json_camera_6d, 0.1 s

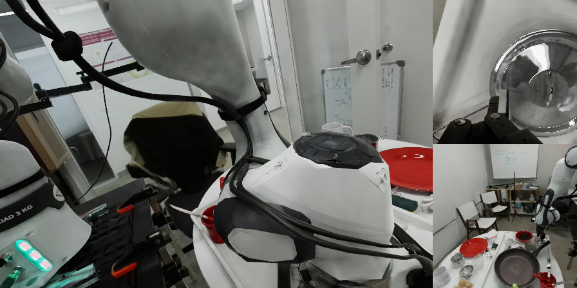R 204 305 316, 29 89 35, -73 -3 68, 64. Camera 498, -28 -89 -35
{"arm": {"position": [0.204, 0.305, 0.316], "rotation": [-0.620, 0.451, -0.642, -0.730, -0.032, 0.683], "gripper": 0.064}}

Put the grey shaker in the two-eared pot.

{"arm": {"position": [0.189, 0.252, 0.300], "rotation": [-0.524, 0.450, -0.723, -0.804, 0.020, 0.594], "gripper": 0.064}}
